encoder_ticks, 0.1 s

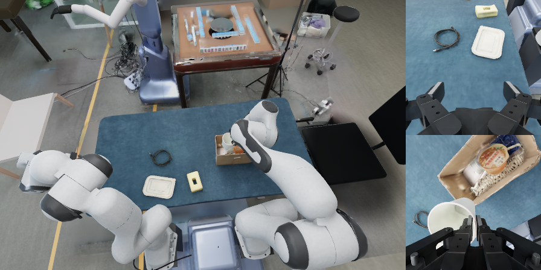R joints 10 -34 -10 -152 13 122 -8, 379 -198 303, 7 29 -95, -67 -69 -27, 5. L joints 36 19 19 -112 -30 89 111, 348 547 197, 1 -71 -71, -100 -2 0, 85. Camera -101 -3 1233, 50 -3 -86, -11 -99 -3
2161,1662,1931,324,2201,3436,1958,5,2461,2262,2263,771,1712,3063,3312,85

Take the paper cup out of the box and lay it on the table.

2159,1644,1933,311,2198,3431,1961,5,2461,2262,2263,771,1712,3063,3312,85
